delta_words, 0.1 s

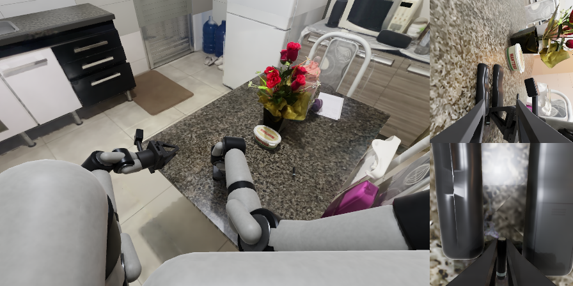R 52 667 463, 1 96 26, 100 -1 -2, 9. L -136 551 489, 71 34 62, 43 -90 0, 30. Base. Camera 685, 1 72 69, 100 -1 0

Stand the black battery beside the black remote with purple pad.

R left 1 up 5 near 3 tipaway 0 close 7 L right 0 tipaway 0 open 2 B500500500
